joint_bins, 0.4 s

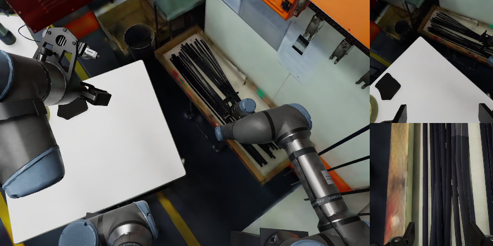R joints -71 -189 -62 -2 97 -21, 718 -164 137, 24 21 -95, 65 -76 0, 68. L joints -67 -52 -106 -87 80 41, 353 269 1076, 45 1 -89, -30 -94 -16, 88. Camera 75 -6 1607, 36 7 -93, 8 -100 -4

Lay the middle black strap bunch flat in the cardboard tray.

done
